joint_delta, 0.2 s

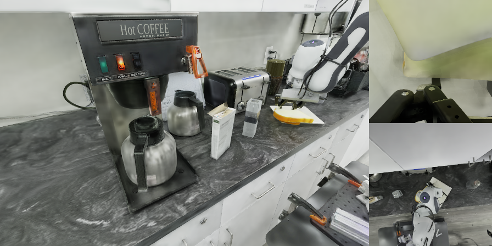R joints -28 13 2 -142 -38 168 62, 492 -217 22, 20 -23 -95, 79 61 2, 50. Camera 49 634 426, 75 -43 -49, -51 -86 -3

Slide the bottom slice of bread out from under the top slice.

R486476516475509504449499
